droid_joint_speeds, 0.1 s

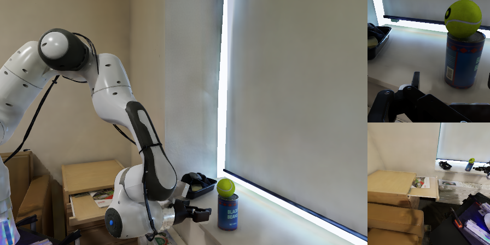R joints -49 37 -20 -129 127 104 19, 385 -503 142, 94 -26 -22, -27 -96 0, 90. Camera -381 -818 529, 89 44 -12, 44 -90 1

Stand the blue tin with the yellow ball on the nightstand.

[0.00, 0.29, 0.02, 0.44, 0.05, 0.06, 0.16, 0.00]
